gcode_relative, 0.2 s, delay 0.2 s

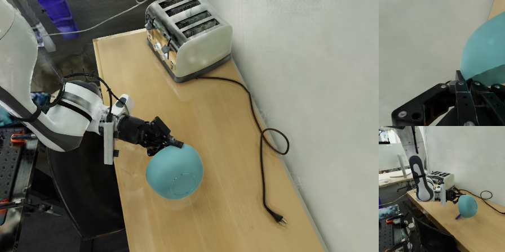R 657 4 165, 92 -40 -2, -21 -43 -88, 4. Camera 667 -263 804, 3 45 -89, 100 -6 0

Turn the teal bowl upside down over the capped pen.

G91 G1 X0.1 Y3.2 Z-6.4 A-2.5 B0.2 C0.9 S0.0
